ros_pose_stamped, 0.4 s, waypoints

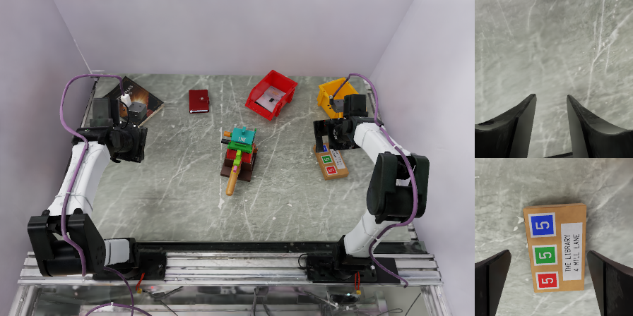R 385 -317 72, 50 7 -87, 15 -99 1, 91. L 297 303 150, 54 -14 -83, -24 -97 0, 37. Camera -200 28 953, 52 -3 -85, 0 -100 3
right_pose: {position: {x: 0.3851, y: -0.3169, z: 0.0716}, orientation: {x: -0.963, y: -0.073, z: -0.258, w: 0.014}}
right_gripper: {position: 0.0909}
left_pose: {position: {x: 0.2966, y: 0.3031, z: 0.1502}, orientation: {x: 0.949, y: -0.117, z: 0.292, w: 0.038}}
left_gripper: {position: 0.0374}

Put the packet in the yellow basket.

right_pose: {position: {x: 0.4057, y: -0.3211, z: 0.0668}, orientation: {x: -0.958, y: -0.091, z: -0.271, w: 0.027}}
left_pose: {position: {x: 0.2966, y: 0.3030, z: 0.1501}, orientation: {x: 0.949, y: -0.117, z: 0.292, w: 0.038}}
left_gripper: {position: 0.0383}
